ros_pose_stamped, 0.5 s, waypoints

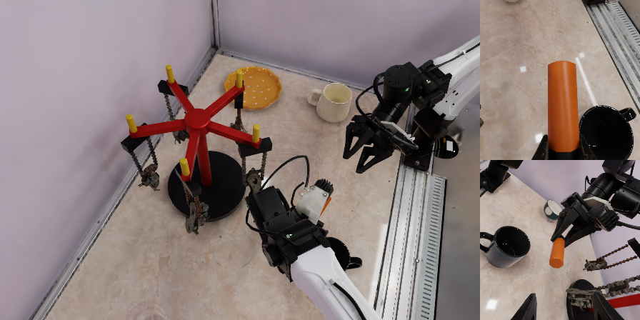R 185 -78 240, 23 93 -30, 73 3 68, 48. L 230 69 177, -19 -69 -70, -97 22 5, 24. Camera 242 413 885, 23 -50 -83, -91 -41 0
right_pose: {position: {x: 0.1849, y: -0.0777, z: 0.2397}, orientation: {x: -0.394, y: -0.702, z: -0.572, w: 0.158}}
right_gripper: {position: 0.0482}
left_pose: {position: {x: 0.2301, y: 0.0693, z: 0.1765}, orientation: {x: 0.584, y: -0.714, z: 0.223, w: 0.317}}
left_gripper: {position: 0.0237}

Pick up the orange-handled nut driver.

right_pose: {position: {x: 0.1927, y: -0.0457, z: 0.2295}, orientation: {x: -0.401, y: -0.690, z: -0.581, w: 0.158}}
right_gripper: {position: 0.0476}
left_pose: {position: {x: 0.2276, y: 0.0719, z: 0.2037}, orientation: {x: 0.560, y: -0.711, z: 0.254, w: 0.340}}
left_gripper: {position: 0.0000}
